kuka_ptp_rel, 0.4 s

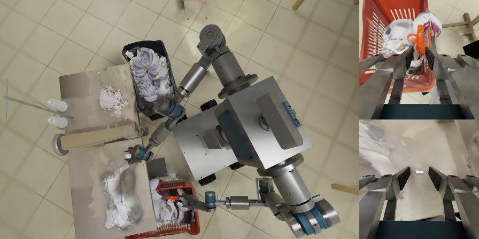R joints 159 -114 -145 5 13 47 65, 656 -165 31, 52 -24 -82, -41 -91 1, 46. L joints -78 -93 111 -85 7 43 1, 456 268 -71, 48 -19 -85, -38 -93 0, 29. Torso joints 126. Base. Camera 306 -40 1394, -7 -14 -99, -90 43 0

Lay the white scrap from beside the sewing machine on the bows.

R: GRIP(48.0)
L: PTP_REL {A1 -0.66, A2 0.04, A3 -0.62, A4 1.06, A5 -0.59, A6 -0.22, A7 -0.21}
L: GRIP(0.0)
